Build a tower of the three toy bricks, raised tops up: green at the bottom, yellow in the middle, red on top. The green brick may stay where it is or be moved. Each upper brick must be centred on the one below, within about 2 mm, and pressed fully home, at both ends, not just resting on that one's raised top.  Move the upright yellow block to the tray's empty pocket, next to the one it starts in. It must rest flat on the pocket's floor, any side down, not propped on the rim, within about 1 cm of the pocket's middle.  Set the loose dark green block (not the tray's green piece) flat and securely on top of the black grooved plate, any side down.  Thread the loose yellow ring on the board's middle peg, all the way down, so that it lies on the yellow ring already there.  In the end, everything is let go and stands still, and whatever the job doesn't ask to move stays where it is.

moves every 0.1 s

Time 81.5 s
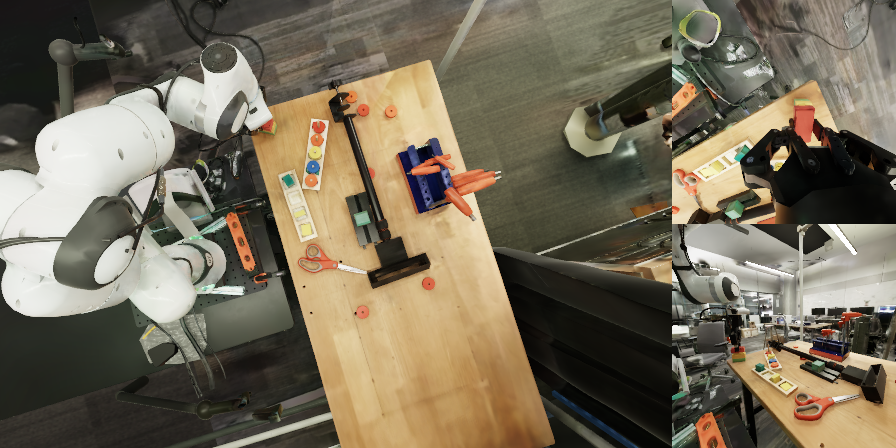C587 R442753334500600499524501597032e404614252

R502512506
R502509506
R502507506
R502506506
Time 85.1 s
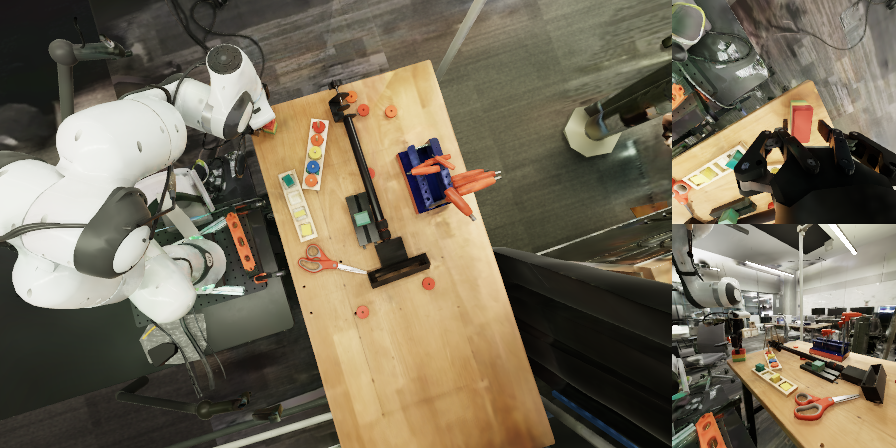C587 R443757337499600500525500597052e408615255

R499499498
R498490497
R498480497
R498467497
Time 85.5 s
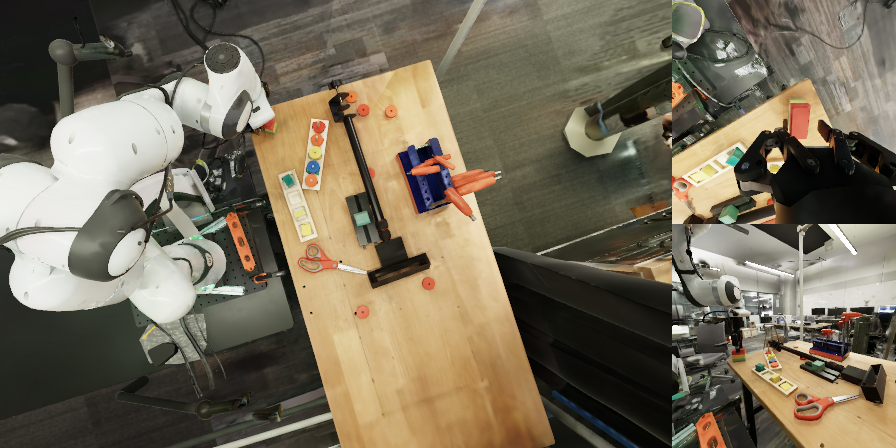C587 R444755337501600501525498597052e406614253

R496457496
R494450495
R492447496498498503500
R491461498498498503500
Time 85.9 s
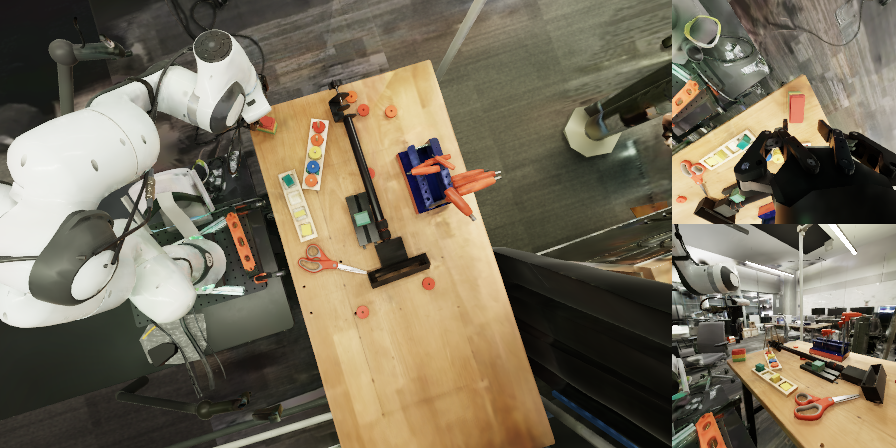C587 R445743336503600501526498596052e399612247

R491476499499498503500
R490490500499498504500
R490499500498498505500
R490501500498498505500
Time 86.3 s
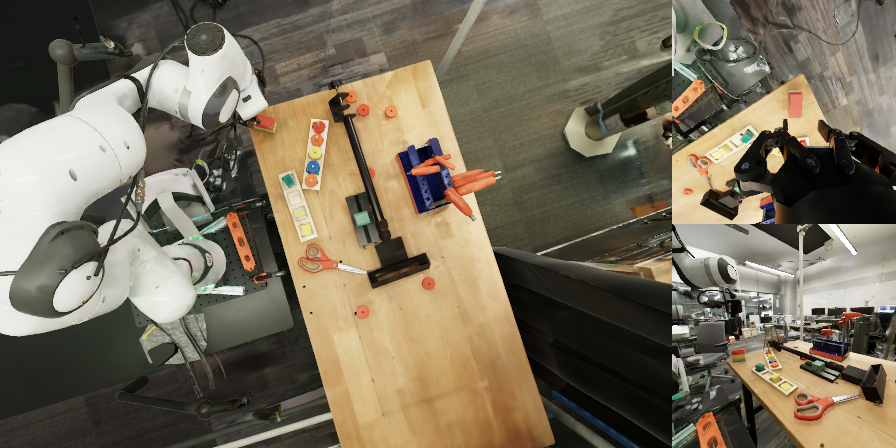C587 R445737336504600501526498596052e396612244

R491501500498498505500
R493501502499498504500
R496500503499498503500
R498500503
